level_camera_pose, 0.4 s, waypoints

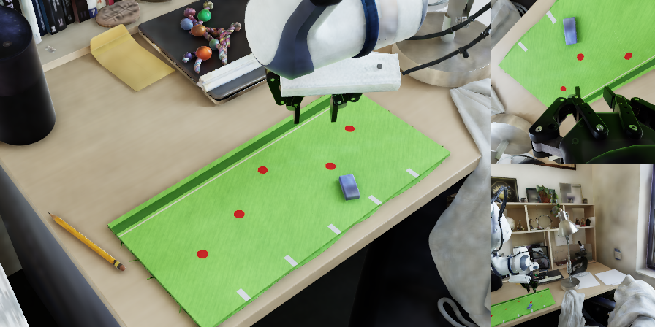R 88 640 722, 0 99 14, -100 1 -4, 47. Camera 701, -1 71 70, 100 1 0
R522660431500599514400501496047

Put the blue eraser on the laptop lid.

R530658413499600509401500486047
